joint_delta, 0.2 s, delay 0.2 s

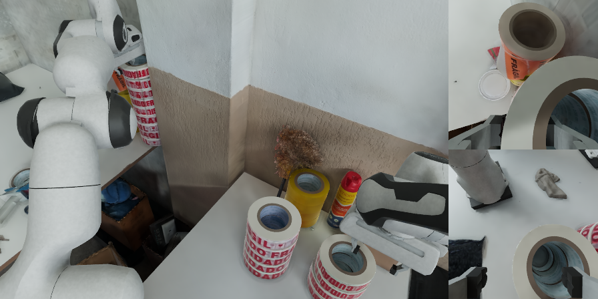R joints 10 -21 -6 -160 6 123 -113, 306 -266 219, -27 10 -96, 37 93 0, 77. L joints 18 44 9 -52 -8 113 14, 756 614 388, 28 10 -96, 81 -57 18, 35. Camera -126 -6 873, 73 19 -66, 26 -97 0

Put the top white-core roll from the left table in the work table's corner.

R500500500500500500500501 L517350516306511526585465
